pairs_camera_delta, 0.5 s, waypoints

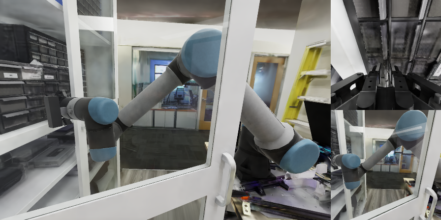R -422 -12 518, -88 -5 46, -3 -99 -16, 16. Camera 166, 5 -98 -20

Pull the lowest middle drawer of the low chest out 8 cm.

position x=-6 y=+0 z=+0 rotation rx=+0.0 ry=-0.1 rz=+0.0 grip=+1
